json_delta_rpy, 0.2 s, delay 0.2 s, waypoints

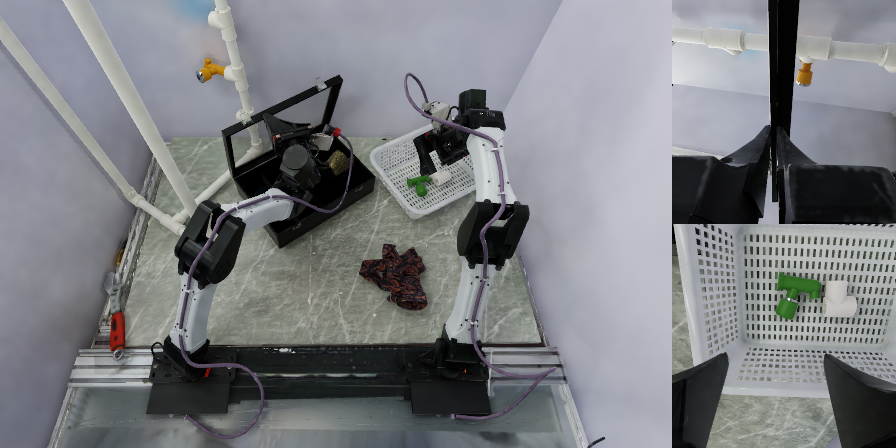R 495 -311 180, 44 28 -85, 53 -85 -1, 86. L 531 125 306, 92 35 18, 15 11 -98, 6. Camera -156 -20 969, 50 -2 -86, -1 -100 2

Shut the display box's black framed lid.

{"right": {"position": {"x": -55.9, "y": -19.7, "z": 58.8}, "rotation": {"roll": 0.2, "pitch": -1.4, "yaw": -0.1}, "grip": 0.99}, "left": {"position": {"x": -55.2, "y": -36.8, "z": -28.3}, "rotation": {"roll": -2.6, "pitch": -1.2, "yaw": 0.0}, "grip": 0.45}}
